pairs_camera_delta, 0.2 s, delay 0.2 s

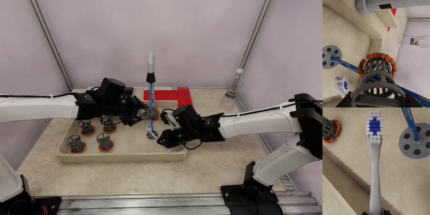R -2 141 654, -70 32 64, 68 0 74, 13. L -76 22 662, 66 13 74, 49 -82 -29, 58. Camera 638, 2 -75 -66

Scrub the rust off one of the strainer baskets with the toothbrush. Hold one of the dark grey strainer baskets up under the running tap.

R: position x=-11 y=-18 z=+7 rotation rx=+1.2 ry=-2.0 rz=-0.2 grip=-13 | L: position x=+0 y=+3 z=+3 rotation rx=-0.7 ry=-0.1 rz=+0.7 grip=-41
